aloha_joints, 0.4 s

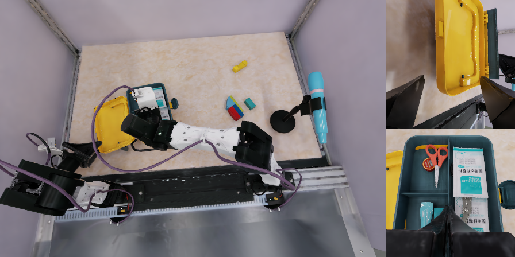R joints 70 119 96 -22 49 40, 287 148 149, 86 19 -47, 18 -98 -6, 2. L joints 71 85 34 -59 73 43, 184 375 95, 87 -40 -29, 9 -46 89, 89. Camera -36 -3 840, 34 -1 -94, -8 -100 -2
[1.237, 1.488, 0.601, -1.030, 1.271, 0.754, 0.97, 1.219, 2.079, 1.684, -0.377, 0.857, 0.689, 0.02]

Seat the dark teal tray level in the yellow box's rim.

[1.237, 1.488, 0.601, -1.030, 1.271, 0.754, 0.98, 1.243, 2.133, 1.661, -0.325, 0.918, 0.654, 0.00]
